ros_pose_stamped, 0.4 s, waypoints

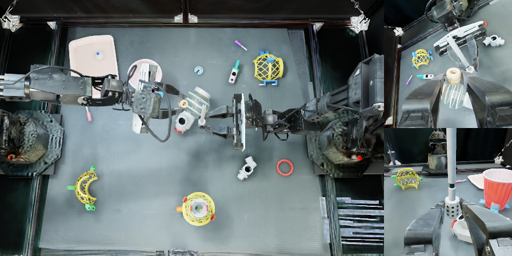R 31 -51 139, 1 100 0, 100 -1 0, 18. L 45 6 249, 4 -88 -47, -91 16 -39, 17. Camera -207 -15 934, 27 -1 -96, 0 -100 1
right_pose: {position: {x: 0.0313, y: -0.0513, z: 0.1388}, orientation: {x: -0.504, y: -0.497, z: -0.502, w: 0.497}}
right_gripper: {position: 0.0177}
left_pose: {position: {x: 0.0454, y: 0.0057, z: 0.2489}, orientation: {x: 0.473, y: -0.715, z: 0.443, w: 0.262}}
left_gripper: {position: 0.0175}

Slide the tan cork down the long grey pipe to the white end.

right_pose: {position: {x: 0.0314, y: -0.0511, z: 0.1389}, orientation: {x: -0.504, y: -0.497, z: -0.502, w: 0.497}}
right_gripper: {position: 0.0000}
left_pose: {position: {x: 0.0301, y: -0.0388, z: 0.3095}, orientation: {x: 0.536, y: -0.500, z: 0.517, w: 0.442}}
left_gripper: {position: 0.0129}
